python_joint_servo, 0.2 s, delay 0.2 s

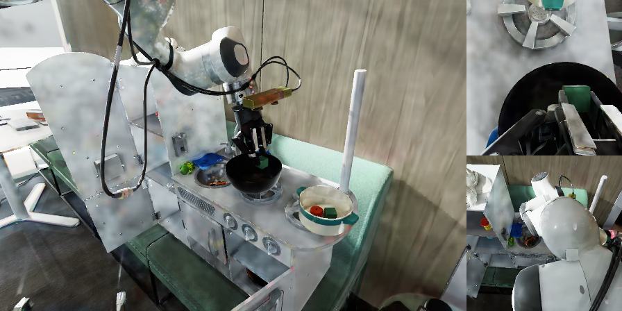R joints -24 21 -10 -103 -20 120 -60, 483 -412 560, -22 -27 -94, -60 80 -9, 26. Camera -162 -318 880, 90 -2 -43, -3 -100 0
arm.servo_j([-0.425, 0.360, -0.176, -1.798, -0.344, 2.100, -1.055])
arm.gripper.move(0.026)

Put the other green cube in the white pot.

arm.servo_j([-0.497, 0.283, -0.224, -1.860, -0.204, 2.110, -0.898])
arm.gripper.move(0.000)
